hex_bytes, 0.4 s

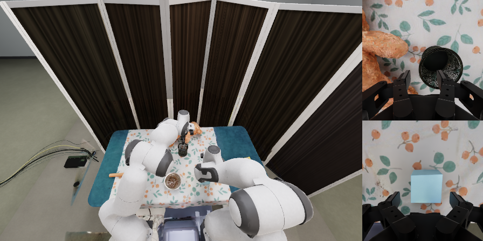R 191 1010 445, 0 100 1, 100 0 5, 85. L 23 990 725, 0 100 -1, 4 -1 -100, 45. Camera 1131, 1 71 70, 100 -1 0

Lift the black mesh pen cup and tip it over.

8047FE8028008008000047FB8097FC7F77FC7FA787
